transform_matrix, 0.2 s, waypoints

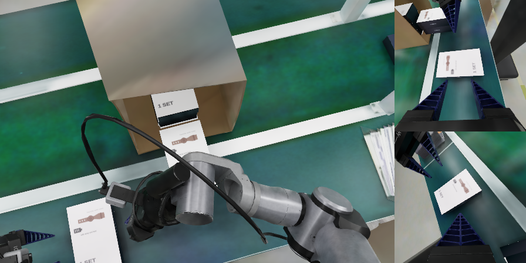R 278 125 97, 0 65 -76, 85 -41 -35, 0. L 260 304 96, 11 -71 -69, -99 -1 -14, 60. Camera 183 -20 984, 29 -8 -95, -25 -97 0
right matrix: 0.534 0.846 0.004 0.278 0.640 -0.407 0.652 0.125 0.553 -0.346 -0.758 0.097; gripper: 0.000
left matrix: -0.088 -0.991 0.106 0.260 -0.701 -0.014 -0.713 0.304 0.708 -0.136 -0.693 0.096; gripper: 0.060

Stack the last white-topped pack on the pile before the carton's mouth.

right matrix: 0.533 0.846 -0.008 0.275 0.644 -0.400 0.652 0.132 0.549 -0.352 -0.758 0.098
left matrix: -0.085 -0.991 0.108 0.258 -0.706 -0.017 -0.708 0.312 0.703 -0.136 -0.698 0.094
